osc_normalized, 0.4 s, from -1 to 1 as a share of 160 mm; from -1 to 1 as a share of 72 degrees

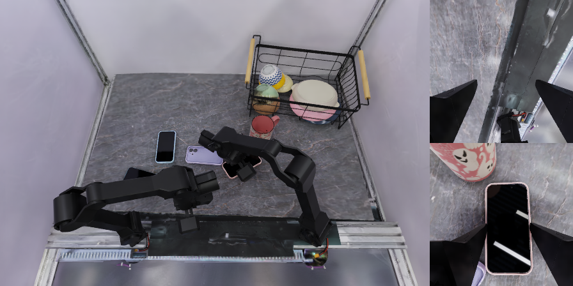R 271 -76 36, 22 -36 -91, -87 -50 -2, 62. L 65 116 105, -1 1 -100, -97 -23 0, 85. Camera -165 3 949, 49 2 -87, 1 -100 -2

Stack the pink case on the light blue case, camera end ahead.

[-0.014, -0.277, 0.386, 0.058, 0.028, -0.079, -1.00, 0.368, -0.337, -0.120, 0.000, 0.001, 0.108, -0.99]
